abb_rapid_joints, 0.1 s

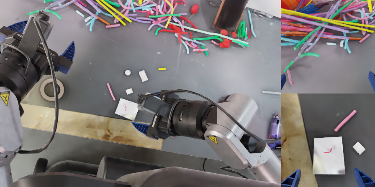R joints -12 -23 47 -114 152 -74 64, 216 30 65, 9 47 -88, 98 -18 1, 67. L joints 21 9 23 -121 -125 -56 -44, 342 305 149, 77 -24 -58, -28 -96 4, 102. Camera 100 233 855, 20 -23 -95, 16 -95 27
T_ROB_R: MoveAbsJ [-12.4,-22.9,46.7,-114.4,151.7,-73.9,63.7], vmax, fine, tool0;
T_ROB_R: g_MoveTo 67.0;
T_ROB_L: MoveAbsJ [21.0,9.0,22.6,-120.7,-124.7,-56.0,-43.6], vmax, fine, tool0;
T_ROB_L: g_MoveTo 102.2;

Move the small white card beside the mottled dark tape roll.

T_ROB_R: MoveAbsJ [-13.7,-22.3,47.6,-112.8,151.6,-73.9,63.6], vmax, fine, tool0;
T_ROB_R: g_MoveTo 66.3;
